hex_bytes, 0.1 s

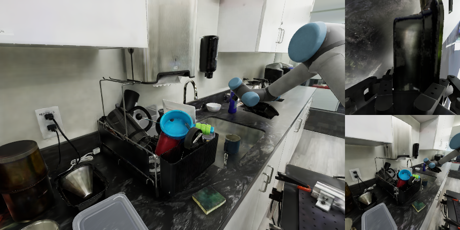R 554 339 1062, 68 64 35, 58 -77 26, 24. Camera 588, 0 34 94, 100 0 0

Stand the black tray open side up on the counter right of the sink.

8008008008037FB80CFF6
